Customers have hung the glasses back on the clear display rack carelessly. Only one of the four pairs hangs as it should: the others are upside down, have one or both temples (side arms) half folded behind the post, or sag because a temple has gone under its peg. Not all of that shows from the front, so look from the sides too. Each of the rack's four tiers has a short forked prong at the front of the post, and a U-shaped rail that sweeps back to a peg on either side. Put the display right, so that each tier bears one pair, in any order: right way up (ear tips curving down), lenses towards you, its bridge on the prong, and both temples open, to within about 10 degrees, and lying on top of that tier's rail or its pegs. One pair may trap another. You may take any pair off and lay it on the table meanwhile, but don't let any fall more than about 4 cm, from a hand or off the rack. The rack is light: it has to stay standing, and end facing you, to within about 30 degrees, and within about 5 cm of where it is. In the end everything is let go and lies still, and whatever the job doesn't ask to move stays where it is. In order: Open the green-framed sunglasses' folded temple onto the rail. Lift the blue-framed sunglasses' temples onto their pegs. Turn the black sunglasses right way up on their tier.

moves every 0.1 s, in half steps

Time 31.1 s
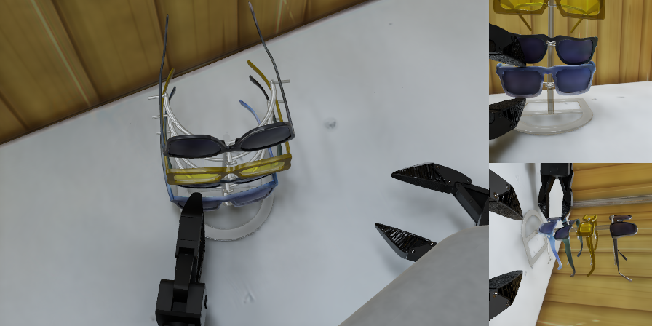C569 R541700315407514535536500593069e599654217 L482708317509514599500599486043e441655190

L504510501506496494490
L501508504504498495490
L500504506
L499500510
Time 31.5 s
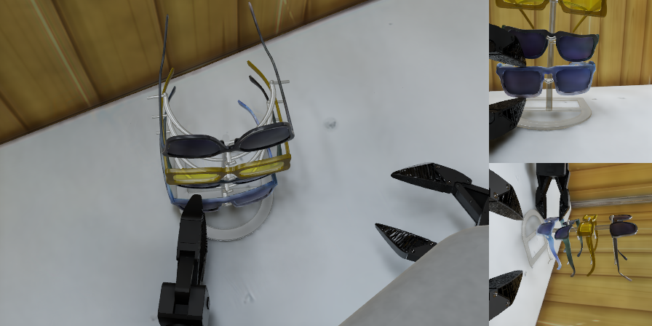C569 R541700315407514535536500593069e599654217 L482710317508512599502599488043e443656190

L499496515
L499494515
L497494514
L499494510
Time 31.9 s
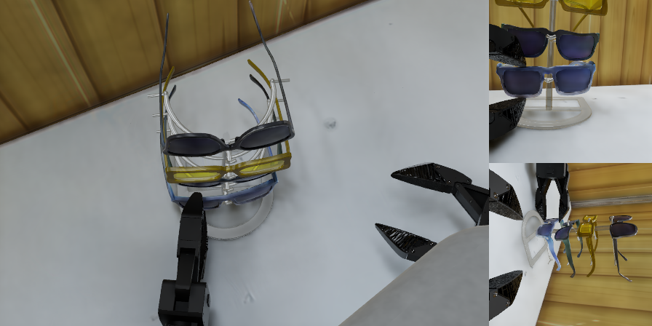C569 R541700315407514535536500593069e599654217 L482710318508512599502599487043e443657191

L499494508
L499494508
L499494508
L500494506
L501496504
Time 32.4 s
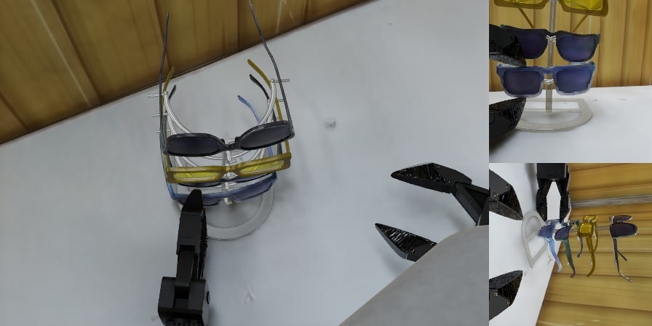C569 R541700315407514535536500593069e599654217 L482709319508512599503599488043e443657191

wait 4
L499500502
L499500504499502502490
L498502506499506504490
L498502506496508505490
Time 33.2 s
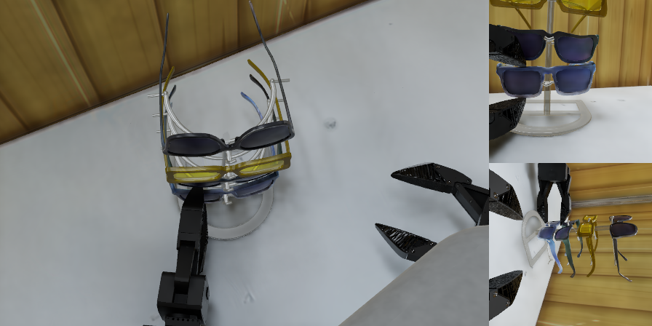C569 R541700315407514535536500593069e599654217 L482709320510512599501599488043e442656192

L496508501494508506490
L500506500494508504490
L500504500497506503490
L500502500
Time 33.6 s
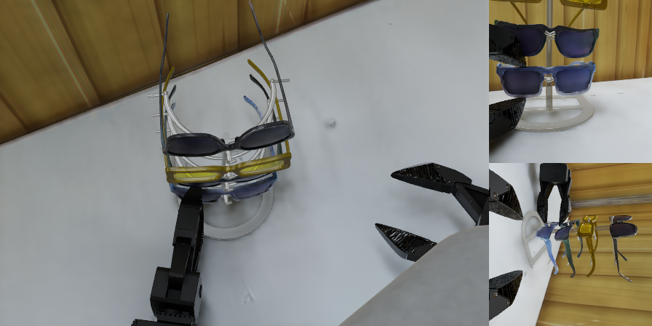C569 R541700315407514535536500593069e599654217 L482710321513515598498599485043e439655193

L501504498
L501504496
hold
hold
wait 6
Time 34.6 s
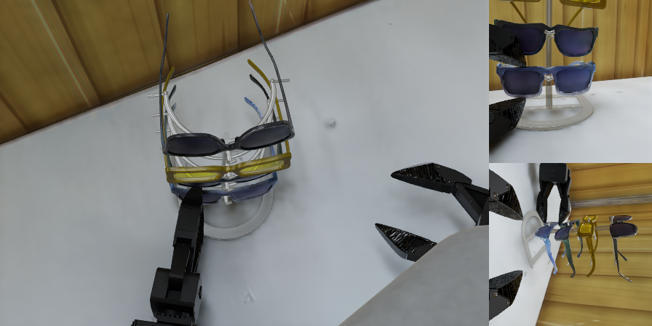C569 R541700315407514535536500593069e599654217 L482711320514516598498599485043e439655193

L500500500500500500514
hold
hold
L499506497498500499494
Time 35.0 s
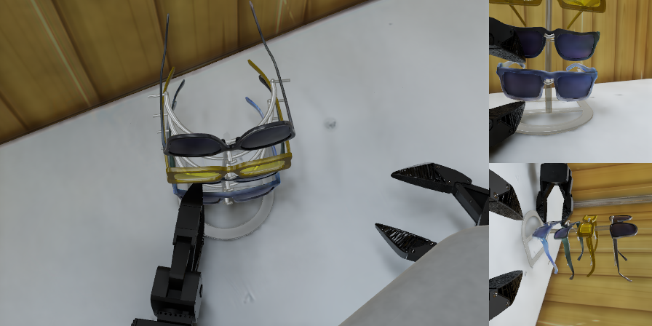C569 R541700315407514535536500593069e599654217 L482709321514515598498599486053e439655193

L499508497498500499492
L499508497497500501493
L499504497
hold
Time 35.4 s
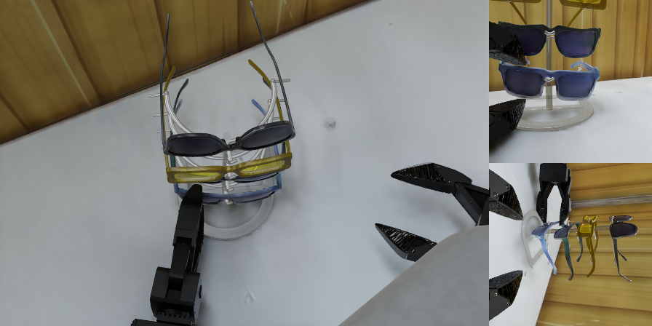C569 R541700315407514535536500593069e599654217 L482710320514516598497599485047e439655193

hold
hold
L500502500494500500500
L500504500487500500500
L499504497487500502500
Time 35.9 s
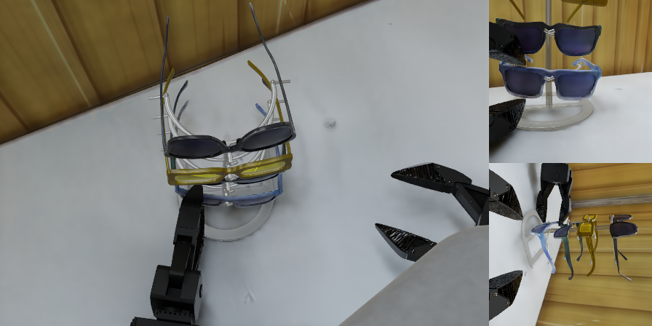C569 R541700315407514535536500593069e599654217 L482711320514521597497598479046e438654193

L499504497486500504500
L498500493489500502500
L497498490493500502500
L496494480
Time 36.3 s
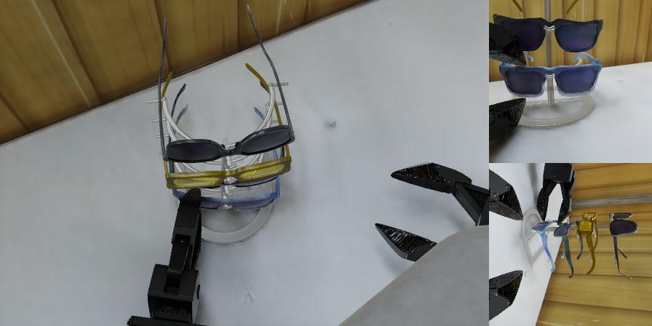C569 R541700315407514535536500593069e599654217 L481712319513528595496596472045e436653192

L499492472498500499500
L499494466
L498492468
L500494475
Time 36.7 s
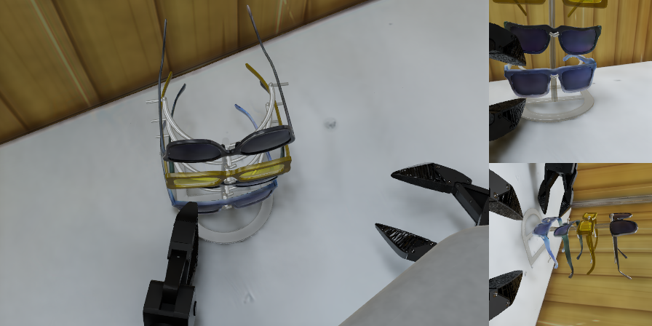C569 R541700315407514535536500593069e599654217 L481710313513529595496596471045e434651188

L501494484
L503494492
L501496496
hold
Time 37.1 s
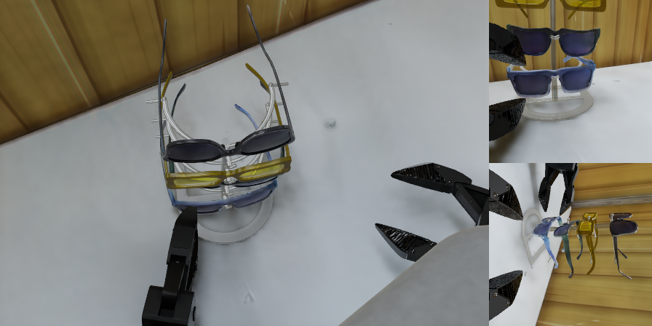C569 R541700315407514535536500593069e599654217 L481710312513529595496596471045e433651187

hold
hold
R490496511502502501483 L503488492502500507510
R482494521501502503483 L503474491506502513510
R456484548502500505470e512508538 L510446482512502525515
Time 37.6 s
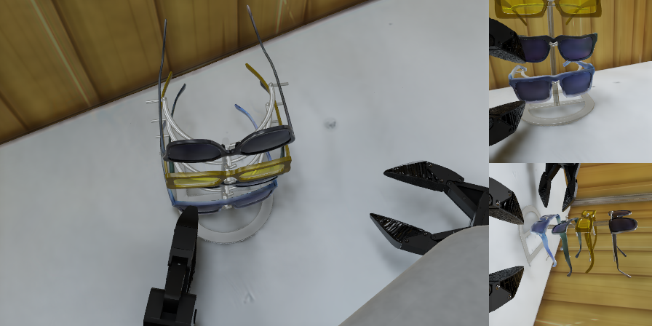C569 R540700317408513536536500593058e598654218 L481707311512528595491596473052e433650186

R436478569502502507478e513512555 L510422476516502539510
R415472570504500508469 L517400481519502549514
R403472566504500508478 L513392492522500554510
R412474552504500508472e484514552 L512384502523498557514
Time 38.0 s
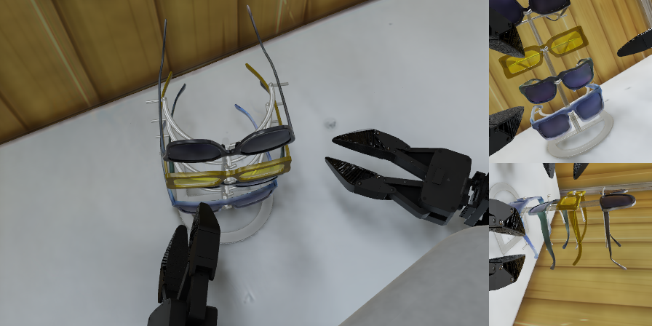C569 R523695332408508538538500592021e597658229 L482685307503516599453587487069e432650184

R426476538504500508481e500508544 L506380508522494558510
R452488517501498503489 L504388512519492555510
R467490510 L503398516517492550506
R485494506 L500422517512494534500
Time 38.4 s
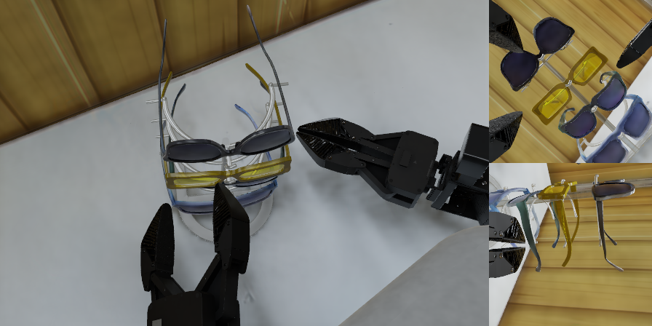C569 R515693335408506538538500593004e597659234 L483666308495504600424565493080e430649187

R492496504e535492521 L499446515507496522500
R497498501e537490517 L499472508505498510500
R500504494 L497486508
R498504495 L496494505
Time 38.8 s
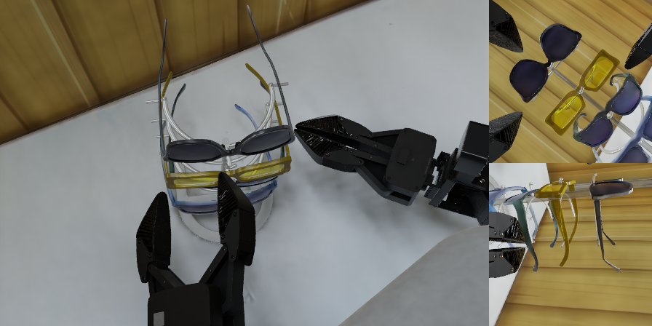C569 R514692336408506538538500593004e601658237 L484661309493502600420560493080e430649188

L496494505
L498494506
L498496506
L499496504
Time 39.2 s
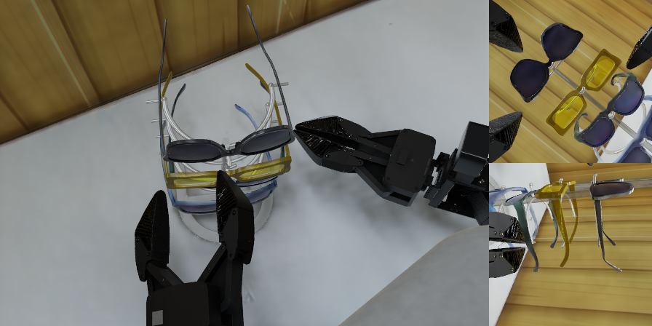C569 R514692336407506538538500593004e601658237 L483661310493501600420560494080e430649188

hold
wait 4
R496500499502502501500
R492500499
R482500496e515496512
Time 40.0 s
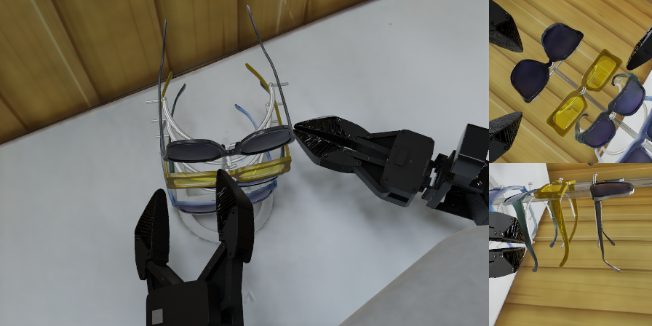C569 R514692336408505539539500592004e601658237 L483660310493501600420560494080e430649188

R478500497e520494515
R479498493
R480496495
R487496500
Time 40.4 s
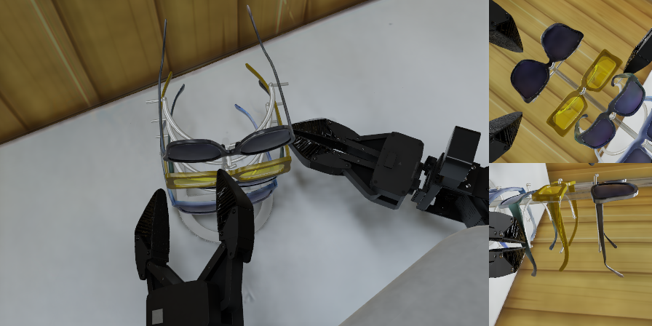C569 R510692335408505539539500592004e603657238 L483660310493501600420560494080e430649188

R490496499e512496515
R503496499e521492513
R514498496
R543500492
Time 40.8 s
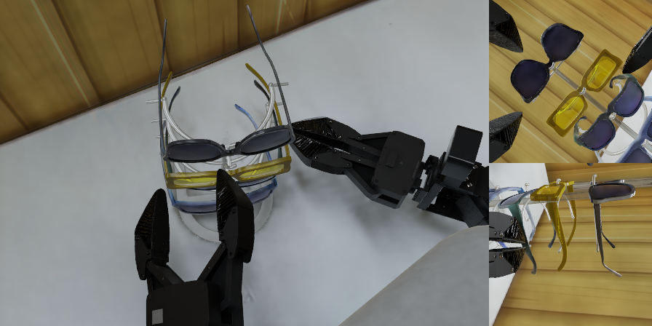C569 R511692335408505539539499592004e605656240 L483660310493501600420560494080e430649188

R569502484
R598502468
R609498453
R587500456
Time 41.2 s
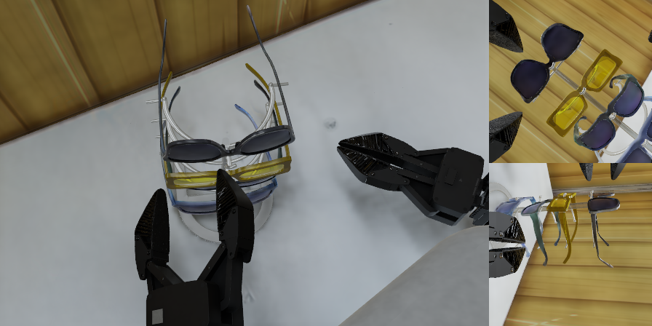C569 R530691328408505539539499592004e615651234 L483660310493501600420560494080e430649188

R556500466
R523496483
R506500494
hold
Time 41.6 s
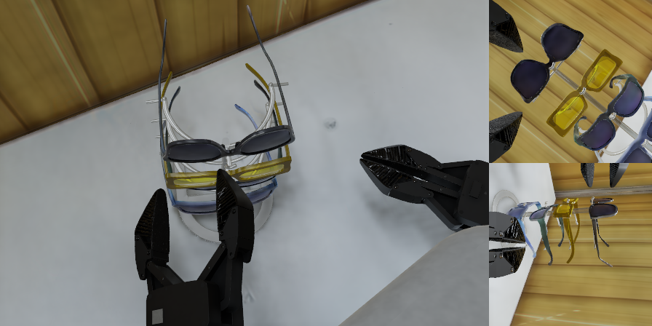C569 R535691325408505539539500592004e618649230 L483660310493501600420560494080e430649189

hold
L499500504
L499498510
L499498523
L497498533
L495500534
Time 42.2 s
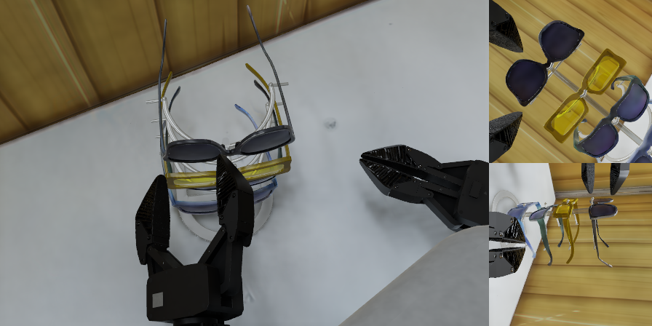C569 R535691325408505538539500592004e618649230 L483660315493501600420560494080e431650191

L494500530
L497502520
L498502512
L498504506497500501482
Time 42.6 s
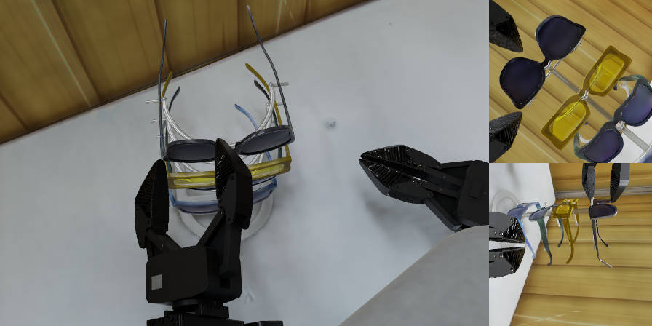C569 R535691325408505538538500592004e618649230 L483660318493501600420560494079e431651194

L499504502497500501482
L498500499500500500485
L498502499500500500492
L498502499500500500492
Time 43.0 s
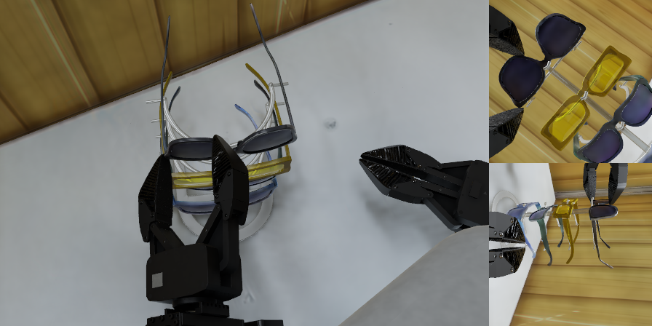C569 R535691325408505538538500592004e618649230 L483659318493501600420560494070e431651194

L498504499500500500492
L498504499
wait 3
L500498500
L500494500502500501490
L501484498508500501490
